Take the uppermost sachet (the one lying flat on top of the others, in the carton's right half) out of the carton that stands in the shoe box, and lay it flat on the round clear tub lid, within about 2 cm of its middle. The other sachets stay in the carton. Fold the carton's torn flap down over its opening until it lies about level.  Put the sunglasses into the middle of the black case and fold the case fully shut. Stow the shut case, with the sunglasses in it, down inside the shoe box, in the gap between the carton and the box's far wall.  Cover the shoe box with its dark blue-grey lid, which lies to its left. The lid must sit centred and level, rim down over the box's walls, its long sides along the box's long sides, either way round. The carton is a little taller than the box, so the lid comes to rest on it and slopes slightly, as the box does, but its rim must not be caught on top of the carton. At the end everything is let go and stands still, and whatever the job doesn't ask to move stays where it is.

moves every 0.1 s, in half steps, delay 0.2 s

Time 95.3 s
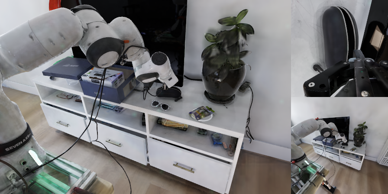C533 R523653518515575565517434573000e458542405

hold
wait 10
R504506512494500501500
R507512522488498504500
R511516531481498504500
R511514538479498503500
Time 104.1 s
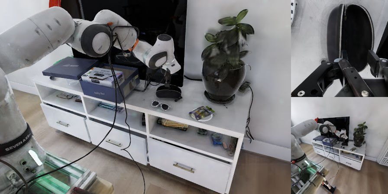C533 R525655518507595530523469592043e444545423

R448502430473522511500
R451502437475522510505
R456502440476520508505
R459502439475520510500
R468500455481514507500
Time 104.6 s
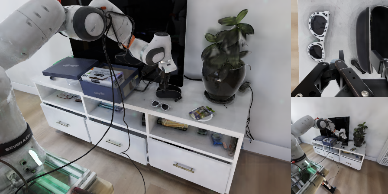C533 R518656505503599514538486591053e441535424

R472498462482512505505
R474498466485512505505
R475500469485510505500
R475500472486508503500
R479500474487508501500
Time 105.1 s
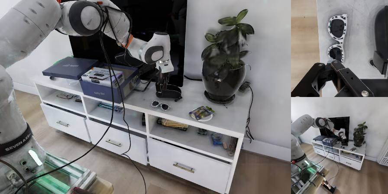C533 R514656498499600505546496589058e439532425

R479500477487506501500
R479500477487506501500
R479498477487506501500
R483498482490504501500
R486496488491502499500
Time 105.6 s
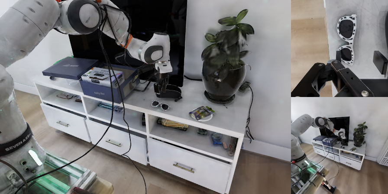C533 R512657495497600500551501586058e438531425

R488496492494500498500
R489496495494500498500
R489496495
R489498495
R489498498
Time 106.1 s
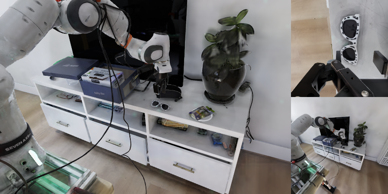C533 R512657493497600498552503586058e437530426

R491498499
R496498499
hold
hold
hold
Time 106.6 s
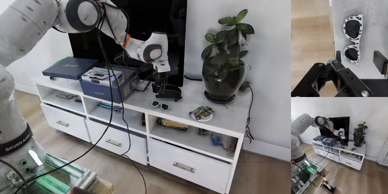C533 R511657493498600496551505586058e437530426

hold
hold
hold
hold
hold
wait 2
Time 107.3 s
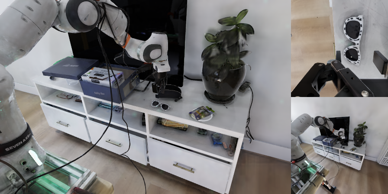C533 R510657493497600496552505586058e437530426

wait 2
R501528503500498500500
R501550503500496500500
R501568503
R505576503
R513572509
R519562515505496496500
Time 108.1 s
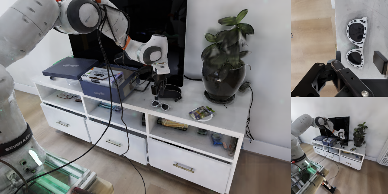C533 R508663491495600494551507586058e438532426

R522552517506496494500
R521544519506496494500
R520540518506496494500
R518534517505496496500
R518534517505496496500
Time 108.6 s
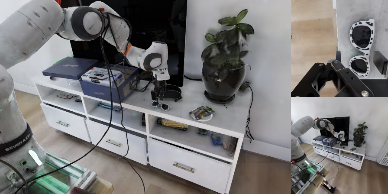C533 R508669491495600494551507586058e439537426

R518536517505496496500
R517536514505496496500
R517532514503496495493
R517526514503496495493
R516522515504496493495
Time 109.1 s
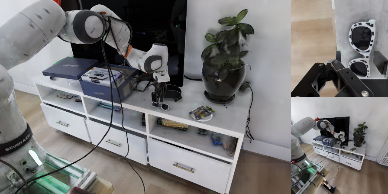C533 R508671491495600494551507586053e439540427

R515518514505496496500
R516518513503496495500
R514518512503496495500
R512514508
R507510504
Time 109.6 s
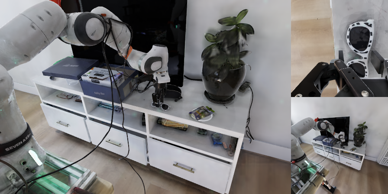C533 R509673493496600496550506586050e439542427

R504502501
R503496499
R501494498500500500491
R501494496500500500491
R498496496499500502492
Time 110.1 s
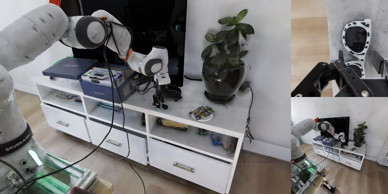C533 R511674494498600497549504587049e439544427

R496498495
R495498497
R495498497
R495498497
R495498497
R495498497
R495498497
R495498497499502502460
R495498497499502502460
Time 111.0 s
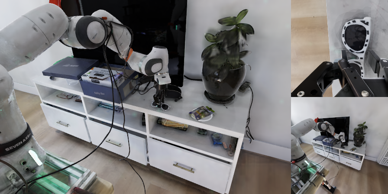C533 R511674493498600496549504587041e440544427

R495498497499502502463
R496498499500502500473
R496498499500502500474
R496498499500502500474
R496498499500500500474
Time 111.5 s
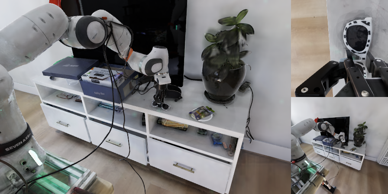C533 R511674493498600496549504587026e440544427

R496498499
R496498499
hold
hold
hold
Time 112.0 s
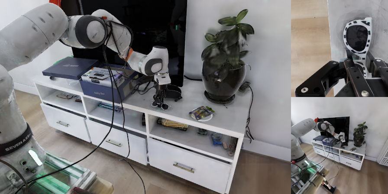C533 R510674493497600496549505587026e439543427

R503498502
R504498501
R504500501
R504502501
R503502502
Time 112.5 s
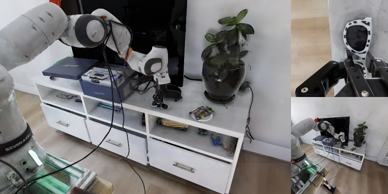C533 R510674493498600496549504587026e439542427

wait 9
R502464501
R503426502
R504394508
R500374507502498501490
R500382514504494501490
R501398520506488502490
R509428534513480499490
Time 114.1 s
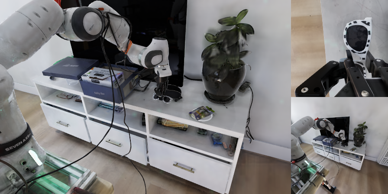C533 R514659498501600500549499587026e438536426

R515452550518476498490
R521474566524472497490
R530488575529474495490
R535496574527476496490
R531504554521484497490
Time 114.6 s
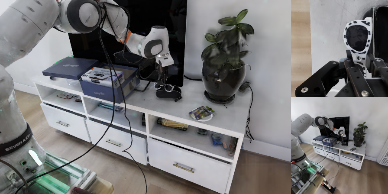C533 R517648507505599511536488592026e438531425

R532508550518486498490
R529508547518488498490
R526506548518488498490
R526504544516488498490
R525504538513490499490
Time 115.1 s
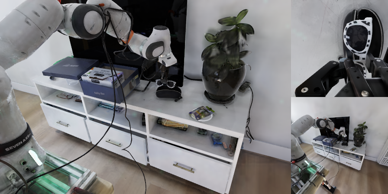C533 R520648514506598521527478594026e441535424

R525504535513492499490
R523504534513492499490
R521504533513494499490
R521504530513494499490
R518502524510496499490
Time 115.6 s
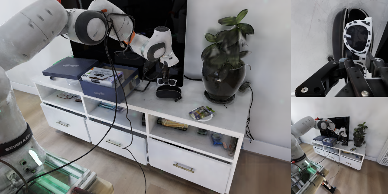C533 R523649519507596526522473594026e442539424

R517502518509496501490
R515502514506498502490
R514502512506498502490
R512502510506498502490
R511502509505498503490
